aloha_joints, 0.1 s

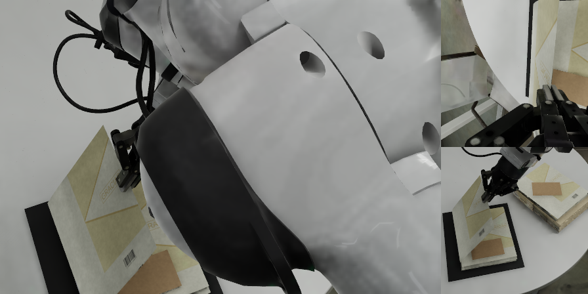R joints 36 34 -23 -115 64 122 136, 513 254 185, -19 57 -80, 17 -78 -60, 4. Camera 1 217 1032, 54 -9 -84, -17 -98 0
[0.634, 0.601, -0.408, -2.010, 1.109, 2.128, 2.367, 0.04]

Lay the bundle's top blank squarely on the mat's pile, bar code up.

[0.632, 0.630, -0.399, -2.022, 1.151, 2.176, 2.357, 0.00]
